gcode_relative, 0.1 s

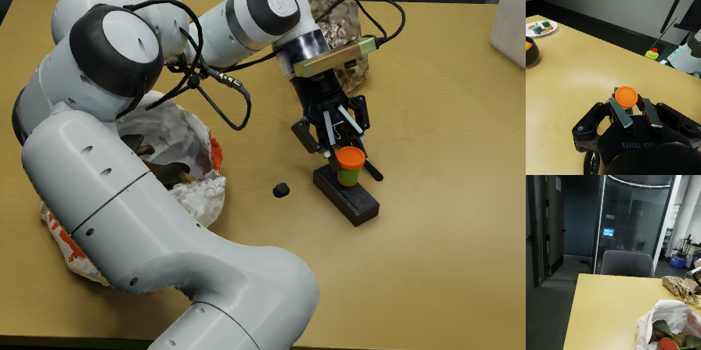R 463 -139 92, -61 -46 -65, -60 80 0, 49. Camera -393 -77 967, 68 7 -73, 9 -100 0

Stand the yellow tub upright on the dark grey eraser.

G91 G1 X0.1 Y0.1 Z-1.5 A0.0 B0.0 C0.0 S8.7
